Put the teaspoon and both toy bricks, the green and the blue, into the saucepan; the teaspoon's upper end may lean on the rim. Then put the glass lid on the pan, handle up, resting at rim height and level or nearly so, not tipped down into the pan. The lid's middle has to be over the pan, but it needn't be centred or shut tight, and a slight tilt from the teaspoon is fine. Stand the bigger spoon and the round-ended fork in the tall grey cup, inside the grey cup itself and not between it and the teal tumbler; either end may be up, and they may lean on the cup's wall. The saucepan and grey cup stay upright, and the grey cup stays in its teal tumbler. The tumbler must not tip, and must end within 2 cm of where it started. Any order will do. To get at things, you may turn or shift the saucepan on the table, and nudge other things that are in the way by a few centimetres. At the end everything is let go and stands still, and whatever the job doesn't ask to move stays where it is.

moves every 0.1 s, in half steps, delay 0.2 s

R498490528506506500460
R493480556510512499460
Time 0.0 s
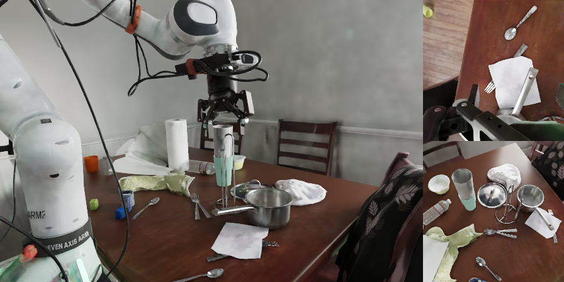C512 R507536401501597474419516556087e400447367

R491470583516516497460
R491490593516518497460
R491516591516518497460
R491542587516520499460
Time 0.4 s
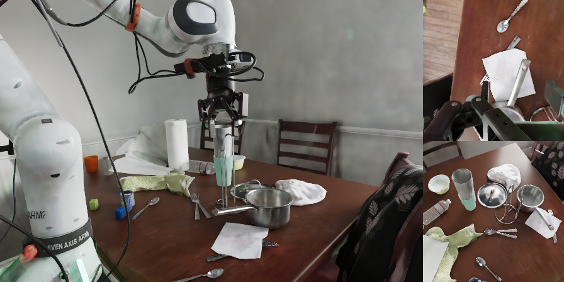C512 R506534409501598480422513561059e400447368

R494568568514518499460
R493586553510516499460
R490594539510514499469
R490596531510512499478
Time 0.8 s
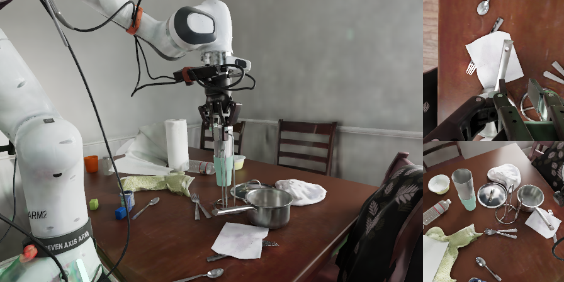C512 R505544420500599487427509568018e403446370

R487596525510512499487
R489596519510512499500
R491596513510514499500
R492596508512516499500
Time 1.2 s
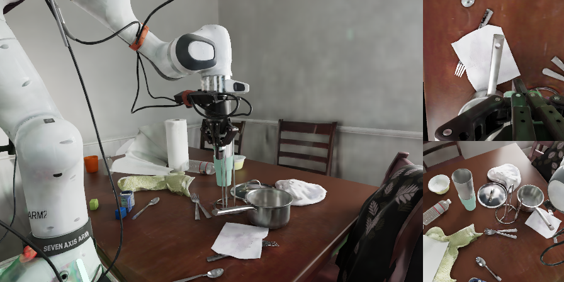C512 R503558423500600491430506571000e407445373

R496590502512516499500
R498568500510514499500
R500556500508510500500
R502546502508510500500
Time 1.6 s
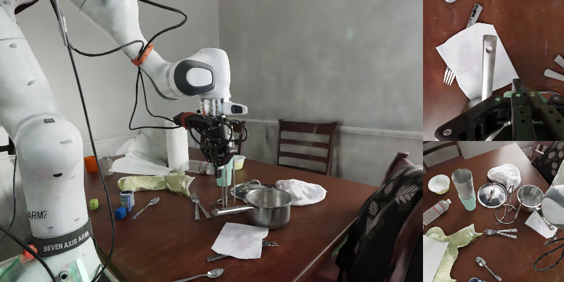C512 R502570424499600495434503575000e411445376

R502540502506508500500
R502536500506508500500
R502532502506506500500
R502526502506506498500
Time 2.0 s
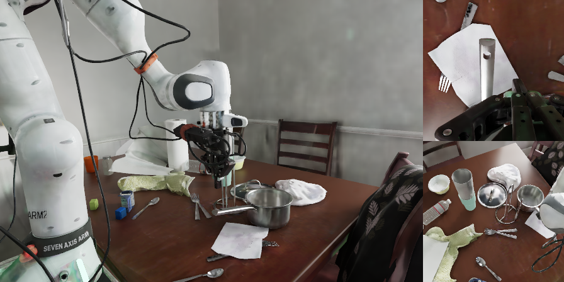C512 R502576423499600497436502577000e415445378

R502524502504504498500
R500522502
R500522502504504500500
R502518502504504500500
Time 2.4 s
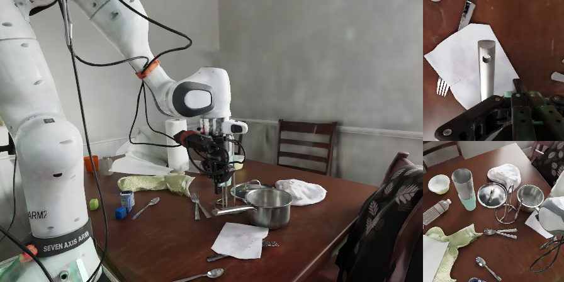C512 R502581423500600498437501578000e417445380

R502512502
R502506502
R502502502
hold
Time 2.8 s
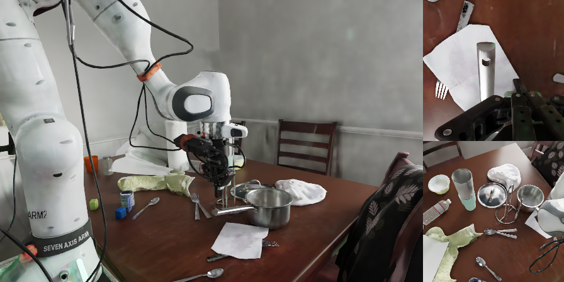C512 R502582423500600498438501579000e418445380

hold
hold
hold
hold
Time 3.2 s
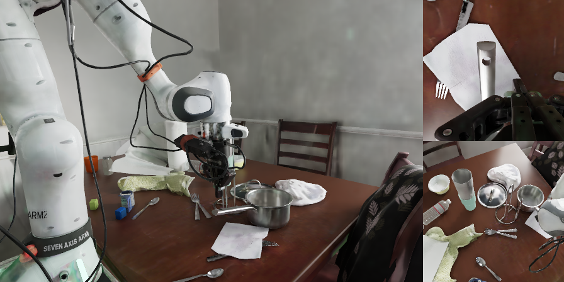C512 R502582423500600500439500579000e418445380

hold
hold
hold
R500526498
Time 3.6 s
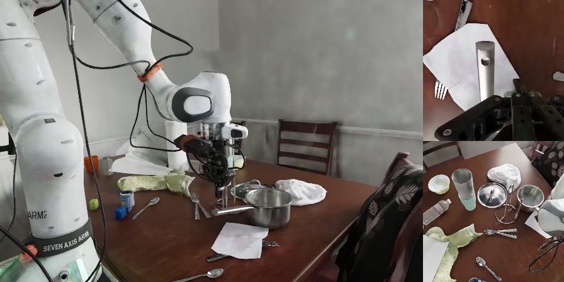C512 R502582423500600500439500579000e419445381

R500552496
R500570496
R500578496
R508556492
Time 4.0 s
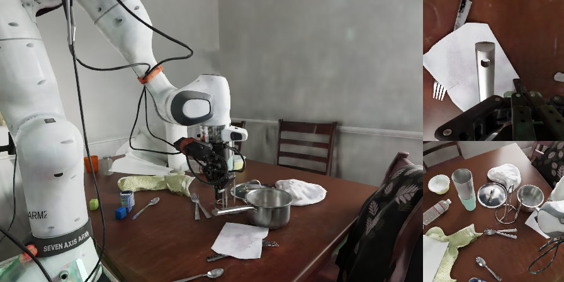C512 R502587423501600501439500579000e421446382

R515532485
R530512466
R545500451
R555496445
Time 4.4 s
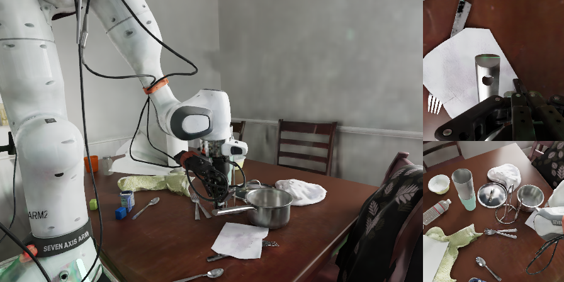C512 R502594421500600500439500579000e426446386

R559496440
R561498444
R561500448
R563502452
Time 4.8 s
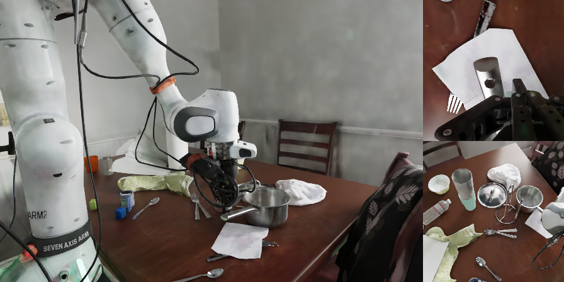C512 R509593413501600501439500579000e429447386

R565504454
R567504456
R570504458496500506500
R568504464496500506500
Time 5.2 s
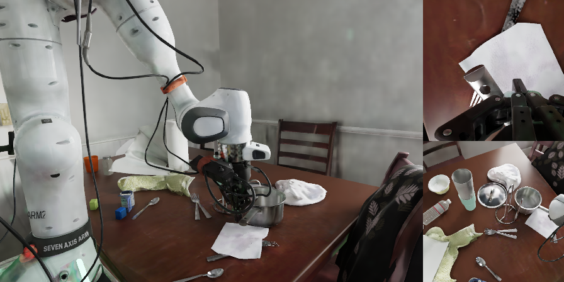C512 R517593406503600501439501579000e432448387

R562502470496500506500
R555502477498500506500
R537502486498500506500
R531502490498500506500
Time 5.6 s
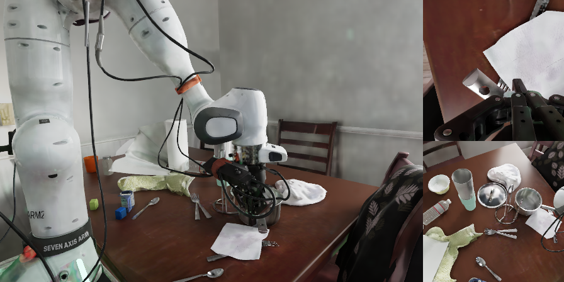C512 R526593401503600501439501579000e438450389

R528502492498500506500
R526500492498500506500
R525500490498500506500
R525500490498500506500
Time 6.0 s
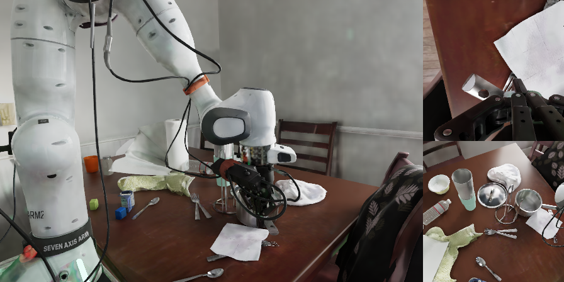C512 R530593400503600500439501579000e440451390

R525500490498500508500
R524502493498500508500
R518502495500500506500
R512502497500500506500
